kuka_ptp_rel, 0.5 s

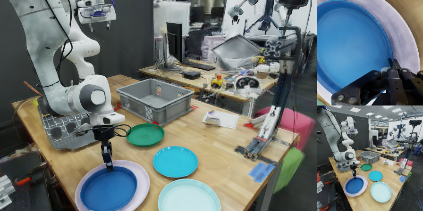R joints 29 32 -16 -141 -24 157 59, 388 40 24, -14 -34 -93, 35 86 -37, 3. Camera 238 -531 540, 50 75 -43, 81 -58 -5

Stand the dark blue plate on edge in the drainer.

PTP_REL {A1 -5.01, A2 -14.89, A3 6.60, A4 -5.42, A5 7.60, A6 -7.23, A7 -19.31}
GRIP(0.2)
